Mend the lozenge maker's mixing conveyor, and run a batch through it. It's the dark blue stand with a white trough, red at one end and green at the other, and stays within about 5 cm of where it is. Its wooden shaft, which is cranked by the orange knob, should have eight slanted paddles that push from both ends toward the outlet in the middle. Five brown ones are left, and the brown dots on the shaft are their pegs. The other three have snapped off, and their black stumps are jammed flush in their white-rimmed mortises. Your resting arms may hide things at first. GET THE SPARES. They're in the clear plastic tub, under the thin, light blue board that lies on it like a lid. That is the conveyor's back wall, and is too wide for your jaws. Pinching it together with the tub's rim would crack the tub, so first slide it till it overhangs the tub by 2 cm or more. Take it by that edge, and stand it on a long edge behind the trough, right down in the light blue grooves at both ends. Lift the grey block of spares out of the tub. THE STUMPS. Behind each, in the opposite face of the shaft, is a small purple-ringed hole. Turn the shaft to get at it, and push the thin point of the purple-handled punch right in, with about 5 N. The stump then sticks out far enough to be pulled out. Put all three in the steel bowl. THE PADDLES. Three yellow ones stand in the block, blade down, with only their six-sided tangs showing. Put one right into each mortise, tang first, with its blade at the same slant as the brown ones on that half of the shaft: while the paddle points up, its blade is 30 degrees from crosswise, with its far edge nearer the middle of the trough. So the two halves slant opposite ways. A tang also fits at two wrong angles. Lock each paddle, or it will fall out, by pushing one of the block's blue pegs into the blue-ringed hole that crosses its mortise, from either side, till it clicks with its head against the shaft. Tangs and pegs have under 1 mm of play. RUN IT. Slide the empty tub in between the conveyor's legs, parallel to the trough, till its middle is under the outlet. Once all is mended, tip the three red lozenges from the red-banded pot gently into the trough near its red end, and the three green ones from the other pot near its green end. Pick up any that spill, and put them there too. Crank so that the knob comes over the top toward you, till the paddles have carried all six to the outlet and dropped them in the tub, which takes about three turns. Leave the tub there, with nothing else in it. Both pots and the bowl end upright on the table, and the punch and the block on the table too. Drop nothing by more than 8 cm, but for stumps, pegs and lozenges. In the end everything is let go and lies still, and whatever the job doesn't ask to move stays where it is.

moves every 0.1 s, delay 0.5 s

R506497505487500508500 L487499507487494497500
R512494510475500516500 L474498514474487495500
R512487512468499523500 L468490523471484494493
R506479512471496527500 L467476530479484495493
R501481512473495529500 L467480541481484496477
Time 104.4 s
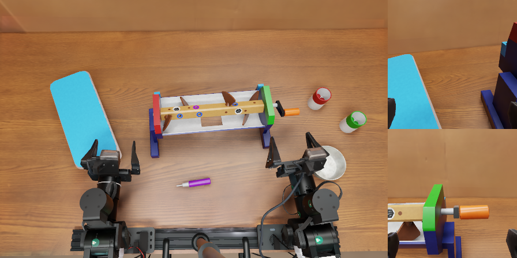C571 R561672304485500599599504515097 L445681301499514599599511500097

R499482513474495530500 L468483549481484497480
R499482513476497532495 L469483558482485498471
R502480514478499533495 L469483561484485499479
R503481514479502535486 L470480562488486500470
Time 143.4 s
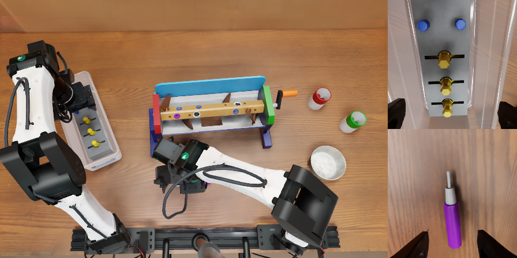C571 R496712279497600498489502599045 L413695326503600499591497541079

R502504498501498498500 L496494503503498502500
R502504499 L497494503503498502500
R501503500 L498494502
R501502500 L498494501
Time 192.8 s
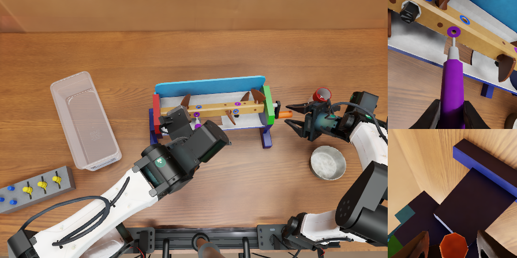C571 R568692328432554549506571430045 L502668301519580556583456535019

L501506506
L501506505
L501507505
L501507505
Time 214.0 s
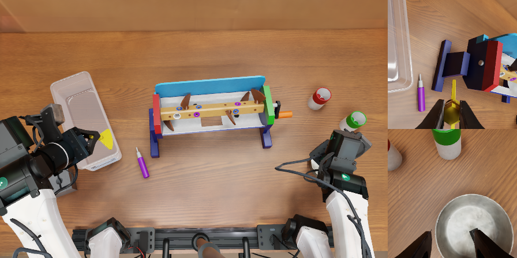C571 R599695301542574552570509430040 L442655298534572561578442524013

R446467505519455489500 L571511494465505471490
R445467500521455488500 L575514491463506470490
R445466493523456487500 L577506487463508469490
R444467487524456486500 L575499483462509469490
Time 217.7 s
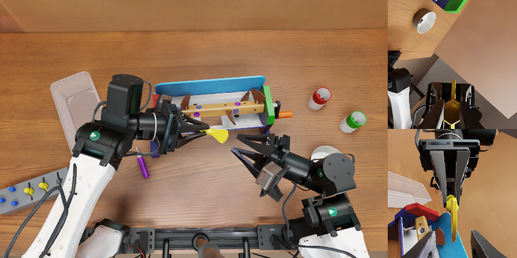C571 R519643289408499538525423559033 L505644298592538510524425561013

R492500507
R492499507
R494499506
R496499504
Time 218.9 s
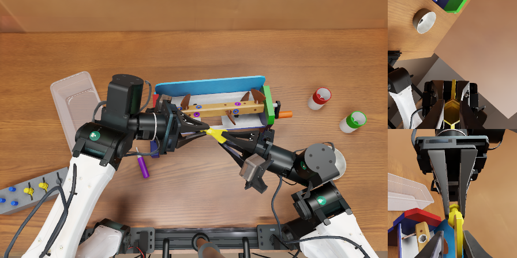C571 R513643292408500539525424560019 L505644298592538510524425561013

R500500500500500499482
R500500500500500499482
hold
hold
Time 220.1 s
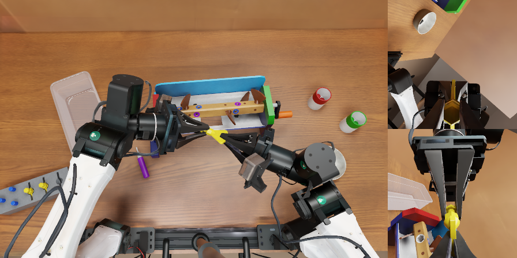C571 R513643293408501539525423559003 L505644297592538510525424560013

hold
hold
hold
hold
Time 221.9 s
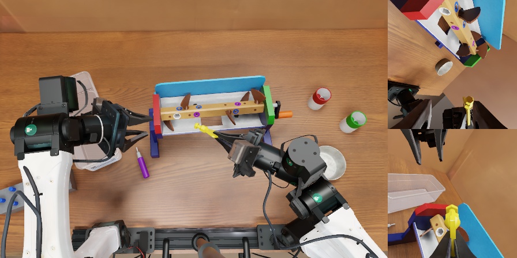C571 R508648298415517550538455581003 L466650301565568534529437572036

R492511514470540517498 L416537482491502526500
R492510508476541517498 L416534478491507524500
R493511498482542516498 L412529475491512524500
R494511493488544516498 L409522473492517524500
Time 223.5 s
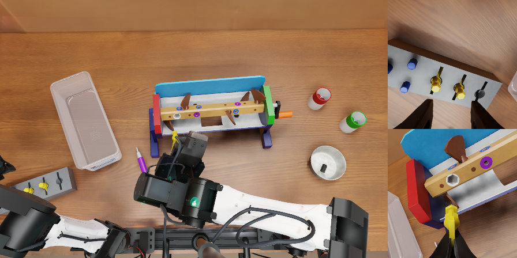C571 R486669300487553584587547484003 L366690278503600508577493563033

R510512506501502493498 L498508488496499500500
R511512505501502493498 L497505489496499501500
R509510504501502495498 L498505489496499500500
R507506503501501496498 L497504489497498500500
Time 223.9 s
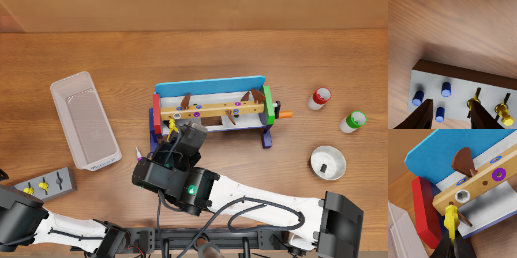C571 R485669305487551585585550483003 L362700276501600504584498554033

R504501503 L498504491497498500500
R502500502 L499504495
L500503498
hold
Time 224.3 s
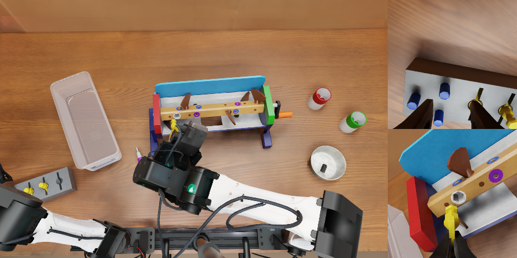C571 R486672305489551585587547483003 L362701275501600502585498553033

hold
hold
hold
R500501505498500500498 L501507499
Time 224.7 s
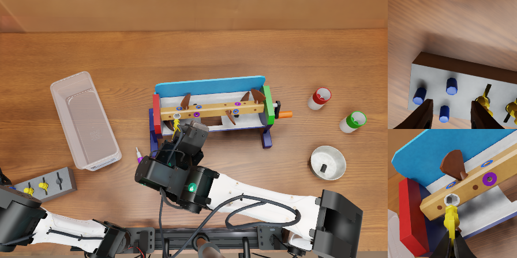C571 R487672306491551586588545483003 L361702273501600500584500554033

R500501511497499500498 L501514498
R499501509497499500498 L502518497
R495500503498497501498 L502516496
R493499499498497502498 L502512497
R494499498498497502498 L501509498500500500492
R495500498498498501498 L500508498500501500492
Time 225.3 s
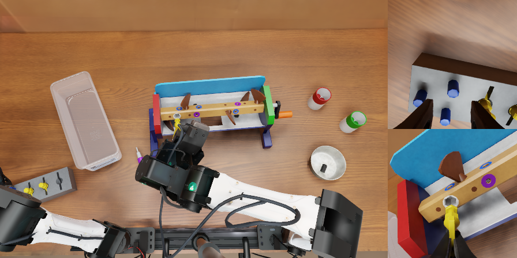C571 R489673308493551586588544481003 L361704273500600500584500554033

R495500498498498501498 L500508498
R496499499 L500508498
R496499500 L500505499
R497498500 L500502499
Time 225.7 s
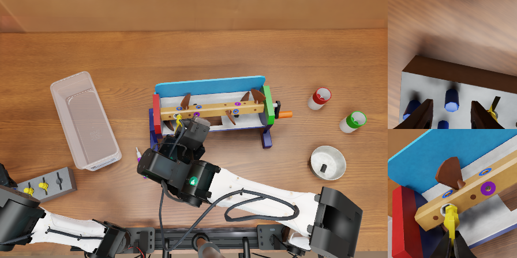C571 R489673309493551586588544481003 L361709272500600500584500555031

R498498501
R498497502
R499497502
R499497502
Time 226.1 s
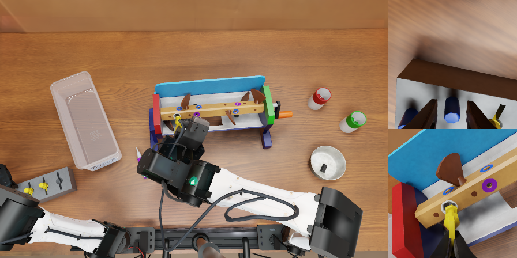C571 R488673309491552585588544482003 L361711272501600500584500554025

R500499502
hold
hold
hold
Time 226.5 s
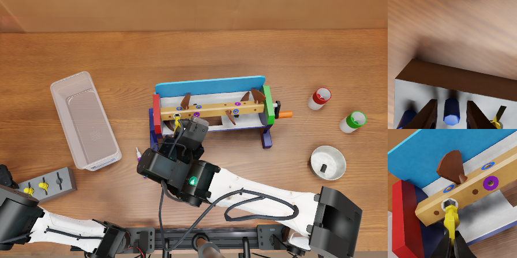C571 R488674309491553584588544482003 L361712272501600500584500554025

R499501501
hold
R500502501
R501502501
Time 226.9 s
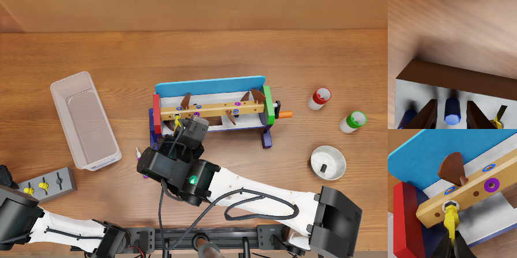C571 R488673309491553584588544482003 L361712272501600500584500554025

R501502501
R501502500
R501502499
R501502499
R501502499
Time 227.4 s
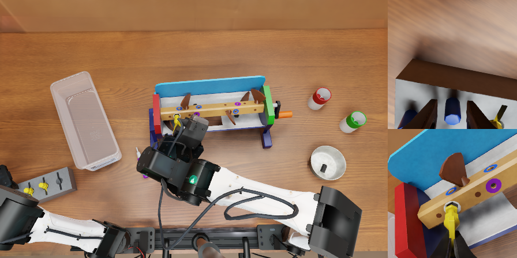C571 R487673310490552585588545482003 L361712272501600500584500554025

R501502499
R501502499
R501502499
R501502500
R501502500
R501502499
R501502500
R501502500
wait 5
L500500500500499500475
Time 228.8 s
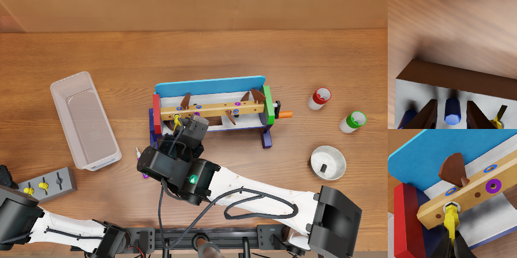C571 R487674310491553585588544482003 L361712272501600500584500554025

L500500500500499500475
L500500500500500500490
R500501501 L500500500500500500490
L500500500500500500490
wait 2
R500501501
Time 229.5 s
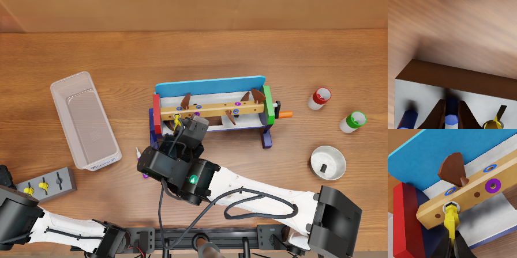C571 R487674310491553585588544482003 L361712272501600500584500554011

hold
R499501501
hold
hold
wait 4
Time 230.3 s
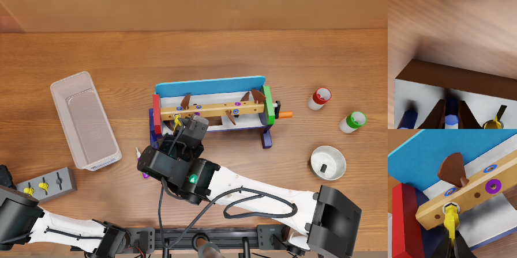C571 R487674310491553584588544482003 L361712272501600500584500554011

R499499502
R499500504
R499500504
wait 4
R499500503
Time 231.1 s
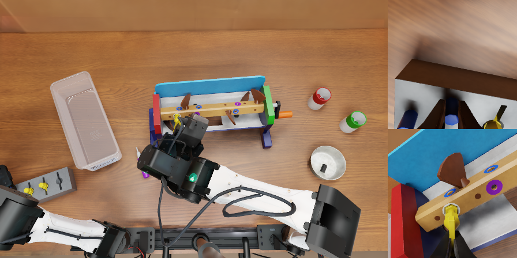C571 R487674311491553585588544482003 L361712272501600500584500554011

R499502505
R499502506
R499503506
R499503506
R499503506
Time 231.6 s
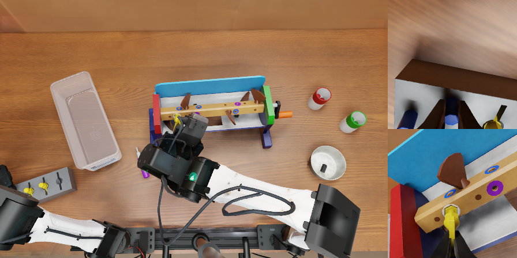C571 R487674312491553584588544482003 L361712272501600500584500554011

R500503506500499500498
R499503506
R499503505
R499502503
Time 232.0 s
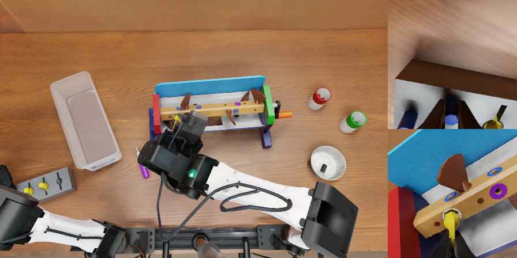C571 R487676314491553584588544482003 L361712272501600500584500554011

R500501502
R500501502
R500501502
R500501502
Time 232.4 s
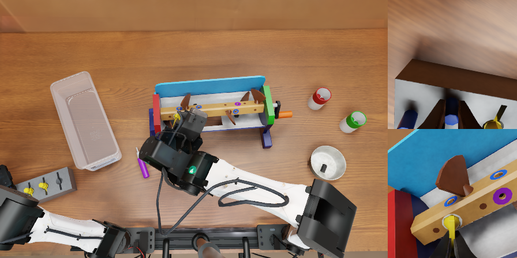C571 R487677316491553584588544482003 L361712272501600500584500554011

R500501502
R500501502
R500501502
R500501502500500501522 L494478502502500503490
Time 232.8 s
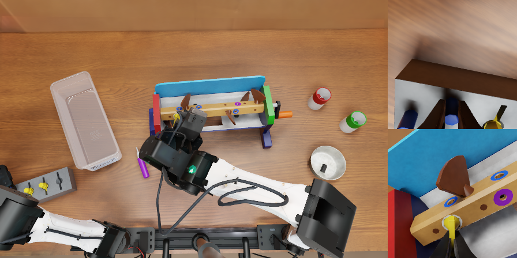C571 R487677316491553584589543483003 L361712272501600500584500554011

R500501502500500501522 L488457505503500507490
R501502501500500500514 L487445506503500508490
R500503499 L489439507504500509490
R496484485501498502500 L506445510504503509490
R492465473502497506500 L523453513503505508490
R498456470501499507500 L542452519504508511490
R502444473501501511500 L559453525504511513490
R521439500495505511500 L566451526504512515490
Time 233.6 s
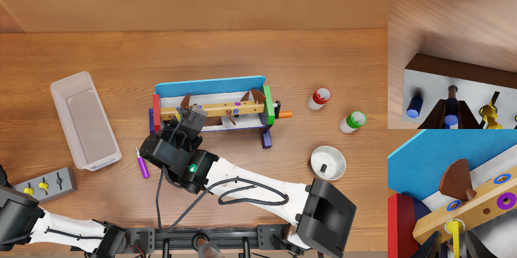C571 R487676317490552585588545483024 L361704272502600499584499554011

R536441522489507509500 L568451524504511515490
R542448531486507511500 L568453521505510515490
R541455528485504512500 L567455520505509515490
R543465519483500516500 L566451521509508516490
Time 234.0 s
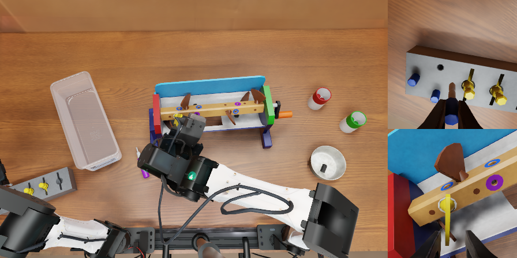C571 R488674309490557582591539484024 L372691276493600502588505547011

R549469516482499521500 L564447523512508516490
R561473512480500528500 L564453519515507513490
R566474509480499534500 L563457517517505511490
R566484505479499538500 L563468510517505508490
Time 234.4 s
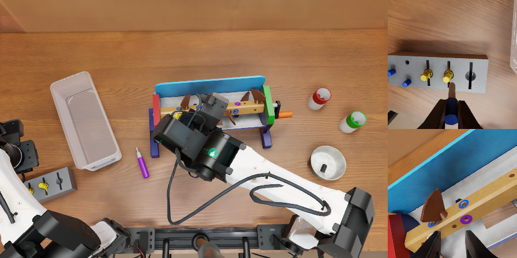C571 R503662318498569572587537467024 L395675286478597509593518531011

R561492504480497540500 L563477506517504506490
R549505497482496541500 L562483504519504503490
R541514495486496541500 L562488503520504501490
R531519493493497538508 L561495501521504498490
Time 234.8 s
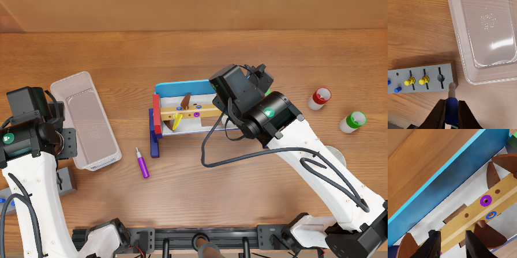C571 R530659327491583554573543447024 L420664293469593522595528516011

R528520492499498535508 L562497501524504496490
R523521488507501530515 L565502500524505495490
R522522487514503527512 L568505501525506495490
R516528486513504524513 L569505501526506494490
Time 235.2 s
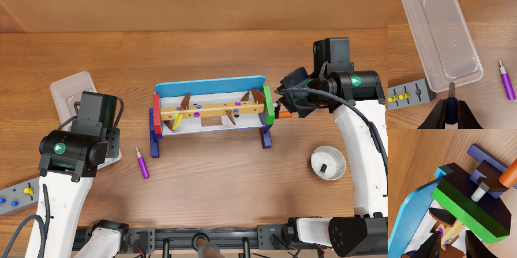C571 R558664329464586536548549427024 L444660296470586541595530505011

R510527490512504522508 L568506500526507494490
R491520501510501516500 L542507509520503496490
R476517510507498513500 L517509519514499499490
R470512514504499510500 L499505516508497502490
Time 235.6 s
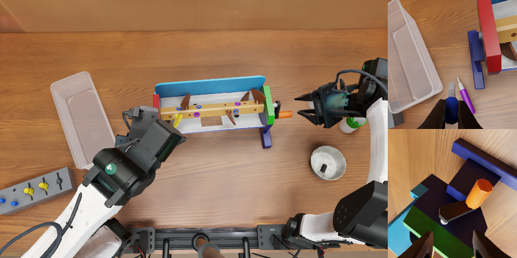C571 R573677325443573537524559423042 L471662297483576563597525496011

R468511514500500509500 L494502507504498505490
R476506507496501509500 L495498502503499504490
R484501501495501508500 L496496501503500503490
R490497499497501506500 L496497501502500502490
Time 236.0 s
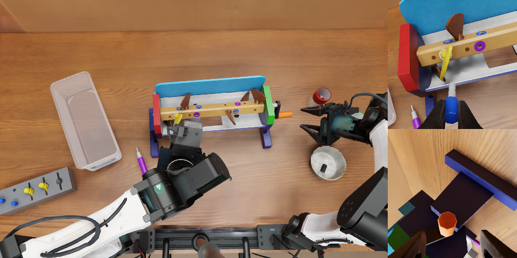C571 R576689324436560548512570430050 L491667300496561579598517493011

R491495500499500505500 L497497500
R491495500499499504500 L497497500
R491494500500499504500 L498497500
R493495500500499503500 L499497500
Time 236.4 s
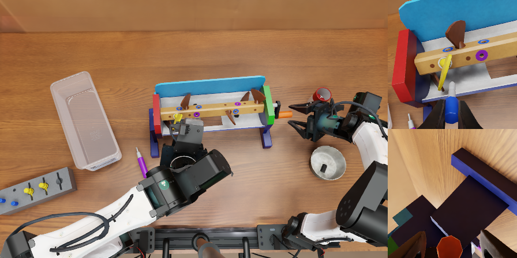C571 R571693328434557549510571430050 L491668302493559580598519494011

R495495500 L499498499
R497496500 L500498499
R499497500 L500498499
R500498500
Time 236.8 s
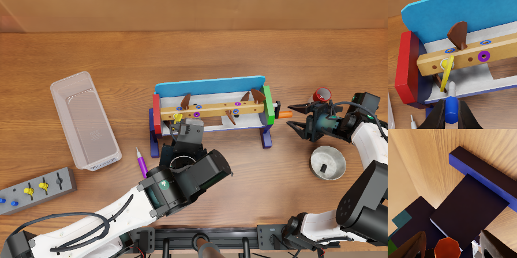C571 R570693328433556549508570429050 L490668302492558581598521495011

R500498500
hold
hold
hold
